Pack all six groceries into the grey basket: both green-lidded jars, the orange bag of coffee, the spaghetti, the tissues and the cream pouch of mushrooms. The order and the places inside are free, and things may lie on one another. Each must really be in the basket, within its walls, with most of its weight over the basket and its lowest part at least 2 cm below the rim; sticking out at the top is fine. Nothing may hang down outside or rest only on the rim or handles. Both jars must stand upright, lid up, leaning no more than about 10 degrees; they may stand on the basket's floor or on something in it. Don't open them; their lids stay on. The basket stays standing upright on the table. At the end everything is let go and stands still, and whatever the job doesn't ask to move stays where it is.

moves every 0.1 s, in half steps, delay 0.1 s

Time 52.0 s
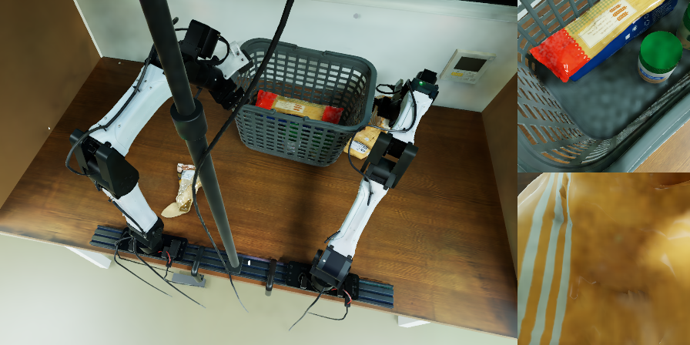C560 R601717429479588542594530484118 L477664405549577540561502421099

R500508500 L392620421465444519506
R502508500 L397628422465446519500
R502506500 L399628423467448518500
R500506500500500498460 L403630423469450518500
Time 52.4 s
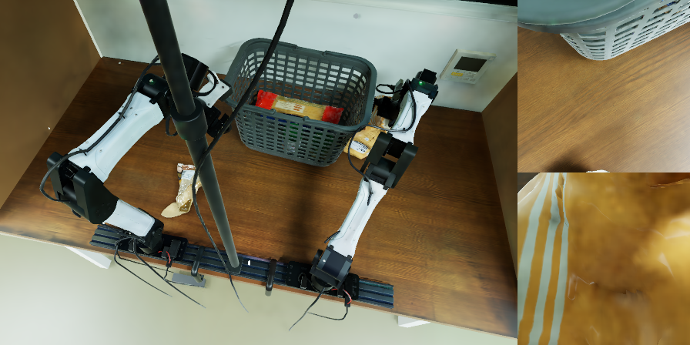C560 R601717429479588542594530483118 L463681391535587536578494438105

R500506500500500500460 L406630424471452517500
R501506498498500500460 L408628425474454519500
R501506496498500499460 L410626427476454518500
R513480495505500497460 L418618431480458519500
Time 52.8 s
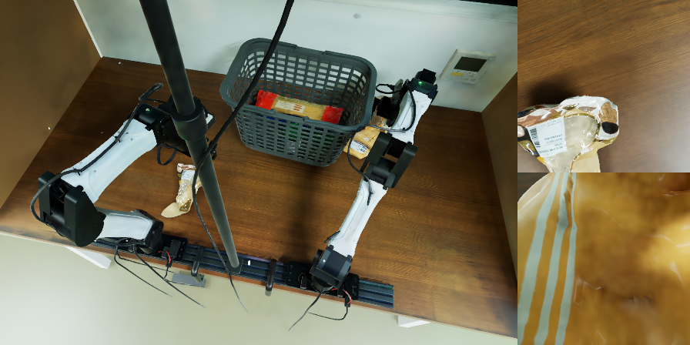C560 R600717429479588542594531483106 L450699377522593528590492457105

R527458491509500494460 L422608434482462519500
R543428490516500490490 L431594443484468518500
R553400491523498486490 L436584449486472518500
R551402492523498486490 L453560466491480514500
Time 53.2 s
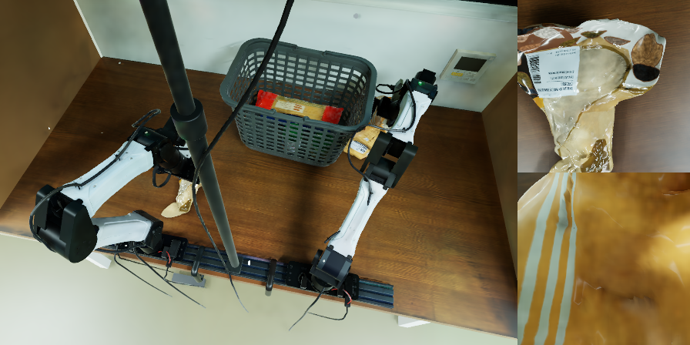C560 R602717429481589542594529483106 L441713368513596523596494473105

R540410496522500490490 L466538479495488514500
R520426499517498496490 L477524489497492511500
R507426504517496496490 L479522491497494511500
R506428509520496497490 L481522488496496509500
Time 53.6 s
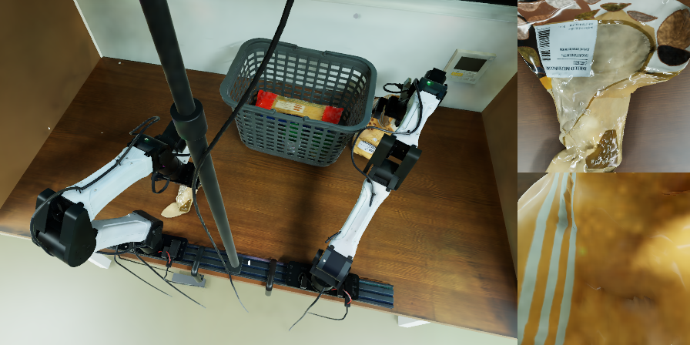C560 R606713427484588544595526483106 L439715367511597523597495476105

R506442507516498498490 L481522488496496509500
R503442505516498500490 L484518492496498509500
R503444503514498499490 L489510497498498507500
R502448501512498499490 L493506498
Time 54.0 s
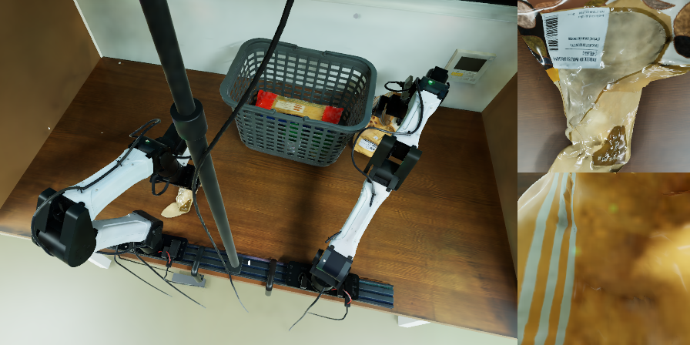C560 R607711428483587547595527485106 L437717366507597522598498478105

R500454502510500498490 L497506497
R498464500508500498490 L499506496
R496482499 L501504498
R497506497
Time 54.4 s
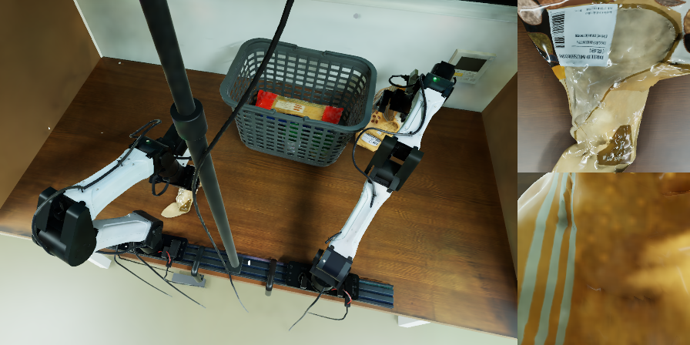C560 R608702429485583553596525487106 L437717365506598522598499479105

R497526495493500504490
R499532496493500504490
R502528500494500501490
R502526501
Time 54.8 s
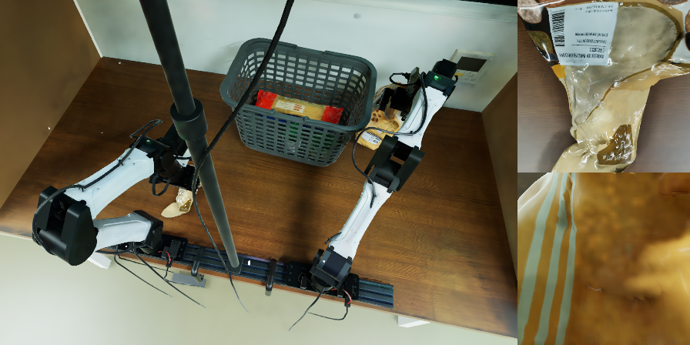C560 R607702428484584552596526487106 L437717365505598521598499479105

R502526501
R502526501
R502526500494502501490
R502524500
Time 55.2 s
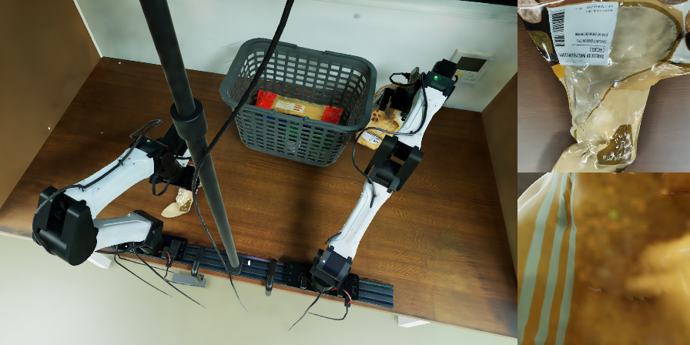C560 R607703428484584552596526487106 L437718365505598521598499479105

R502516500
R500506500
hold
R498494500
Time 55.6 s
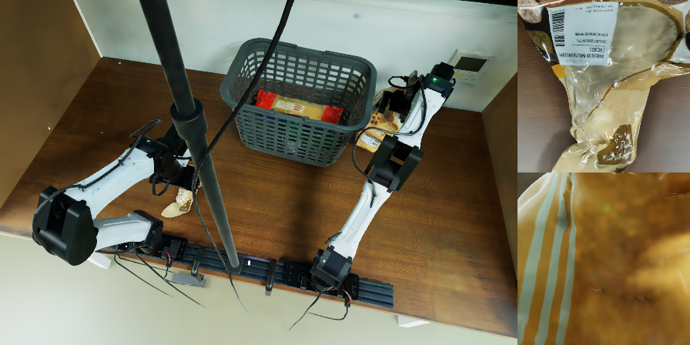C560 R608706428484585551596526486106 L437718365505598521598499479105

R498494500
R498494500
R498494500
R498494500
R500494500
R500494500
R500494500
R506462492506496492490
R511430485510494483490
R515380476517488469490
R519330467524486455490
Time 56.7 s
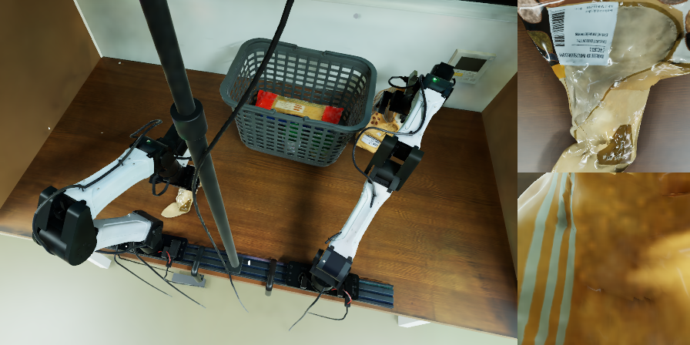C560 R608704427486585550597523488105 L437718365505598521598499479105

R515290461531486447490
R511280458532488445490
R500292459533492449490
R493306463532498453490
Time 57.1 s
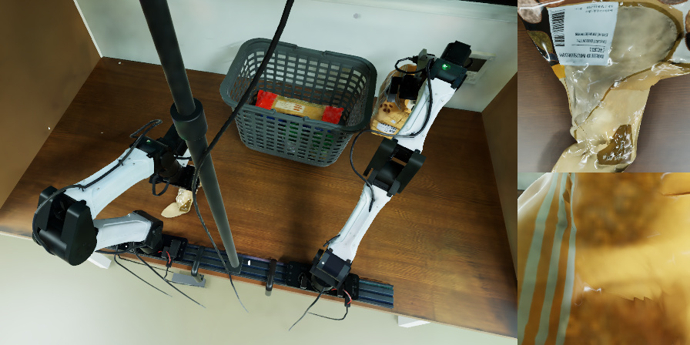C560 R609674423502578563600501496105 L437718365505598521598499479105

R479312466534502461490
R467314467536506469490
R448316471541508484490
R428312476549510497490
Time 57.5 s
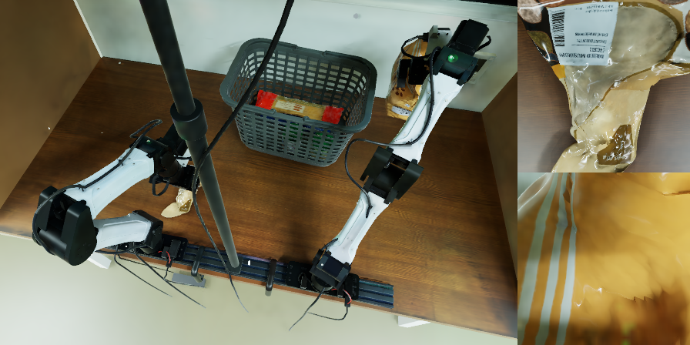C560 R606650419514566574599487492105 L437718365505598521598499479105

R406336477545512526490
R392366477541512552490
R375422487523506571490
R363464496511498582490
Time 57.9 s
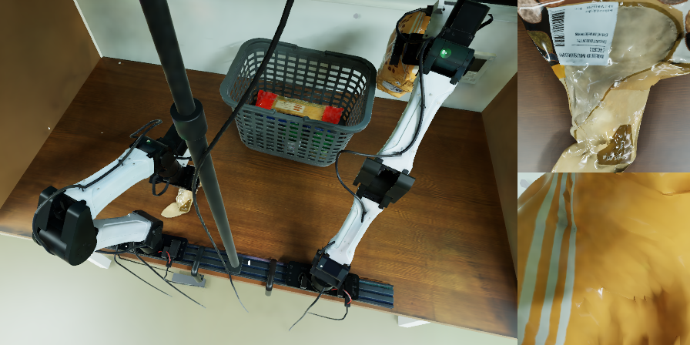C560 R592631416509554584599507485105 L437718365505598521598499479105

R356514508491488574490
R355552512476480563490
R369584519466476537490
R391606534463474517490
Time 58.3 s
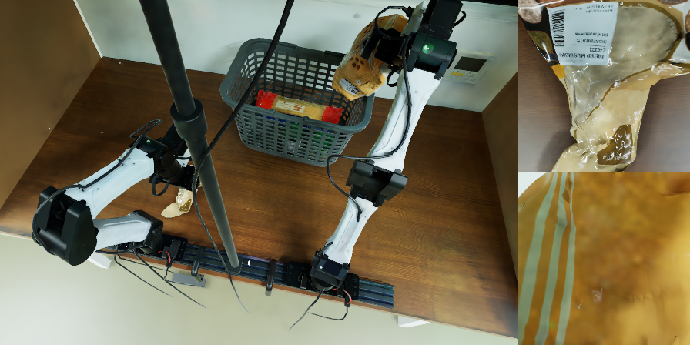C560 R569638416484563576592538489105 L437718365505598521598499479105

R416632543458480498490
R436642548458484481490
R452636547463490476490
R463634544466496477490
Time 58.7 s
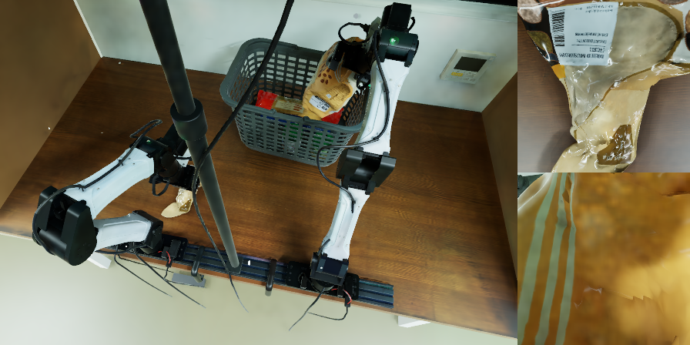C560 R556657422476577559593536490105 L437718365505598521598499479105

R478618538473502484490
R485610532477508489490
R494592520484508494490
R500578508489506497490
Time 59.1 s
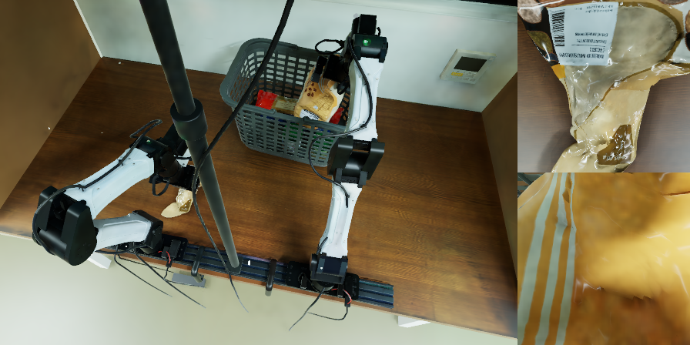C560 R550678429481587546595528486105 L437718365505598521598499479105

R501556498493504498490
R500520490
R500496492505502497490
R500496492
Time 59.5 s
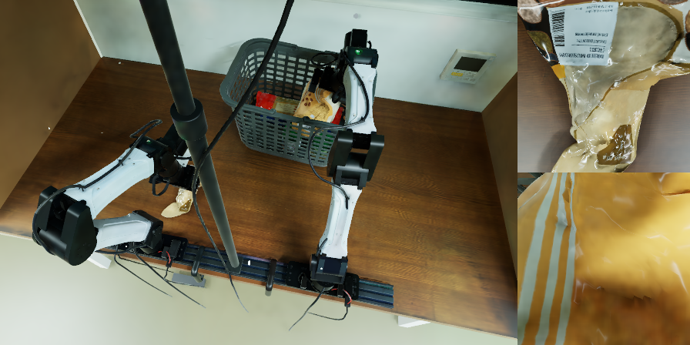C560 R550687429481588543595528484105 L437718365505598521598499479105

R500492492
R501492494
R501492494
R501492494
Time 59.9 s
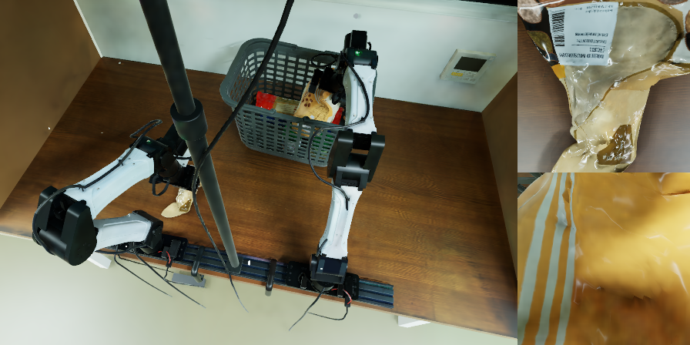C560 R550687429482588544595528484105 L437718365505598521598499479105

R501492494
R499494496
R500494498
R500494500
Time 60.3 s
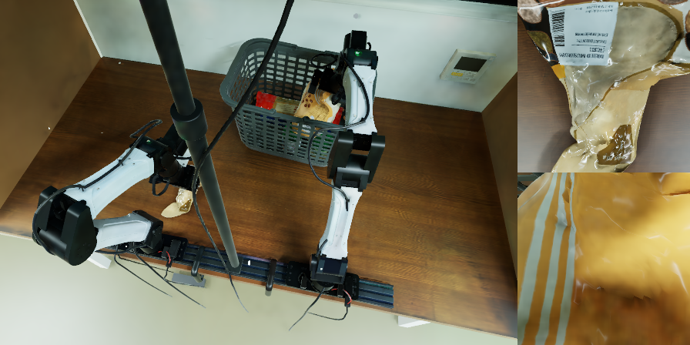C560 R550687428482588544595527484105 L437718365505598521598499479105

R500494500
R500494500
R500494500
R500496500
R500496500
R500496500
hold
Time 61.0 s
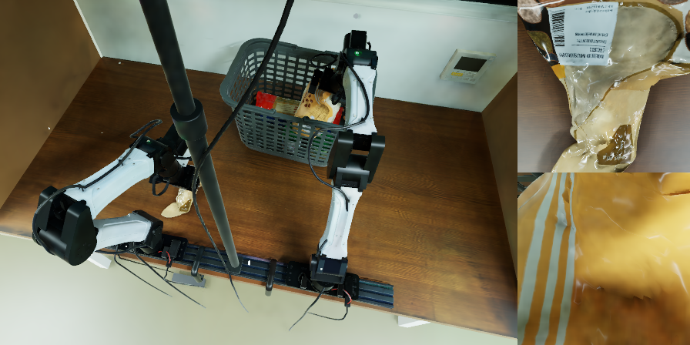C560 R551687428483588544595526483105 L437718365505598521598499479105

hold
hold
R498498500500500500515
R498498500500500500515
R500498500500500500512
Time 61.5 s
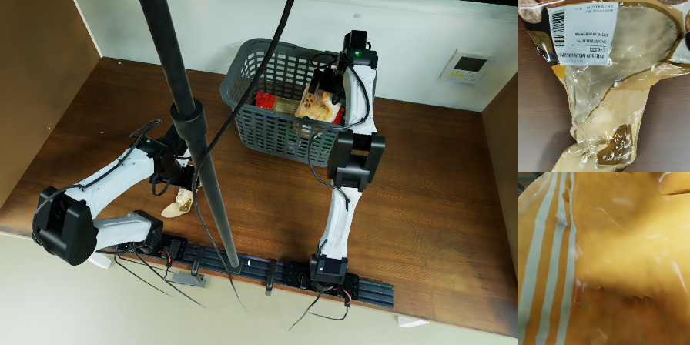C560 R551686428483588545595526483118 L437718365505598521598499479105

R499504502
R499510504
R501510504
R503482497 L502530501500502500500
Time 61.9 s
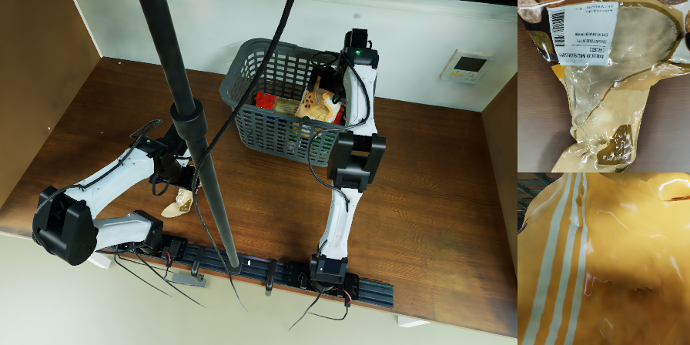C560 R551684428483587546595527484118 L437718365505598521598499479105

R505458488 L507560504
R506428474501498498500 L503588495496504501500
R509424461501498496500 L497596488493504504500
R508436432500496490500 L495584489493504504500
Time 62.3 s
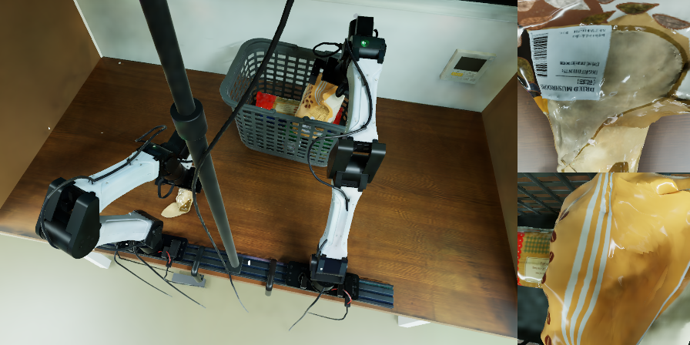C560 R550669420483588545595526484118 L439728369508597525598498479105

R508442416502494483500 L493574489493504506500
R505456384503492477500 L493556489493504506500
R501448366510490473500 L493544487493504504500
R494456357520490471500 L493526487495504503500
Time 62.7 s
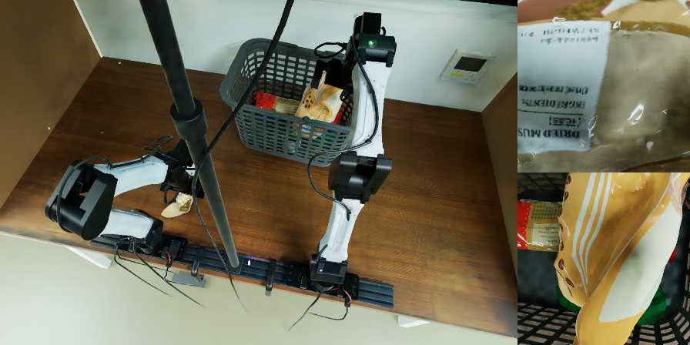C560 R549659403489587548597519487118 L439738369507597523598498479105

R492474358524490470500 L492516485497504503500
R494496364524492470500 L493510487497504503500
R498506373526492471500 L493510489497504503500
R501512393527494475500 L495508489497504503500
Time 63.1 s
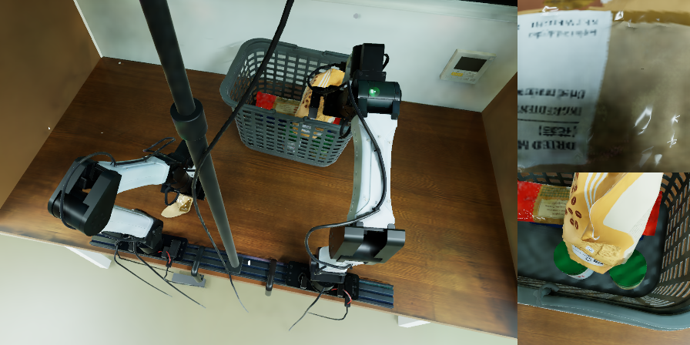C560 R546652381496578562599509494118 L439739369507597523598498479105

R502516407525496477500 L495508489497506503500
R504522448510498483500 L496508491499504502460
R506526482499500488500 L497506495499502502460
R508528508492500494500 L498502499500502500460
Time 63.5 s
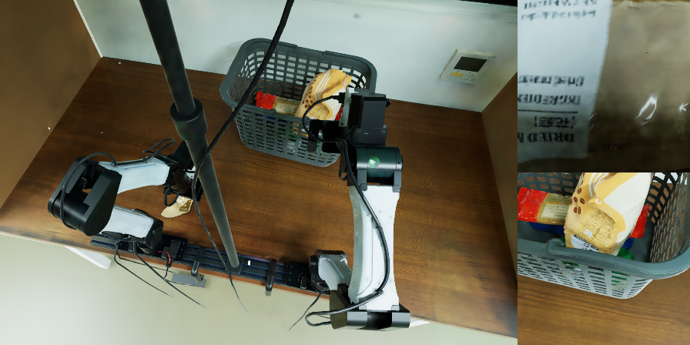C560 R545648364501565576600501498118 L438739368506597522597499478066

R508534515490500494500 L498500499500500500460
R507530513491500496500 L500500498500500500460
R507528513491502496500 L500500498500500500460
R506520509493502498500 L500500498500500500460
